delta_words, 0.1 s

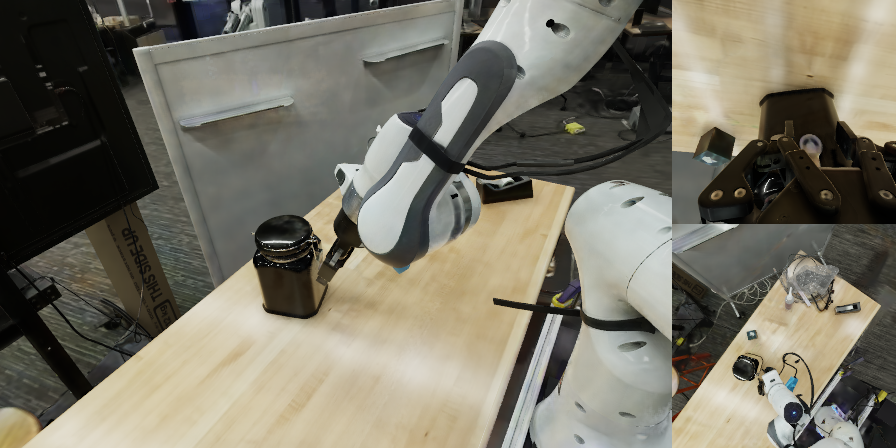R -47 497 549, -42 89 17, -41 -2 -91, 44. Camera 599, -4 58 81, 100 6 0

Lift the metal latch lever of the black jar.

R left 7 up 1 away 8 tipaway 1 close 1
